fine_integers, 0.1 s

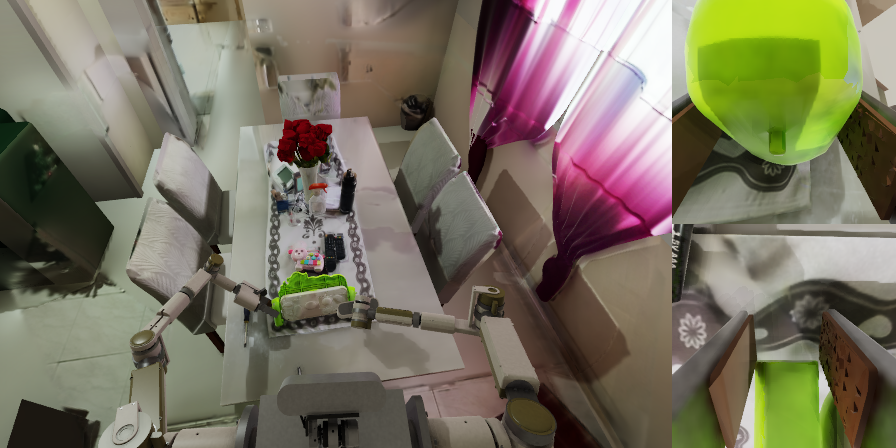R 505 -98 35, 28 3 -96, -14 99 -1, 31. L 519 219 64, -29 -81 -51, -77 -12 62, 57. Camera -73 -2 1302, 64 -2 -77, -4 -100 0
50488,-9826,3498,-1957,28472,130,3057,51898,21902,6356,18068,-11068,2520,5745

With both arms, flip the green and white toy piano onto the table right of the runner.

50405,-9597,3547,-1957,28466,191,907,51898,21902,6356,18068,-11068,2520,1612
